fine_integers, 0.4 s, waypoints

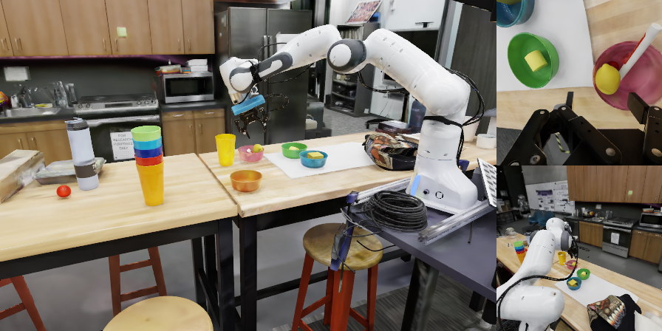R 667 245 117, -14 -35 -93, 39 84 -38, 74. Camera -532 1053 510, 79 -50 -35, -54 -84 -1
66705,24459,11651,-6417,-29488,5795,7394

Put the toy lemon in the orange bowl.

66864,24405,9904,-6169,-29818,5834,5847
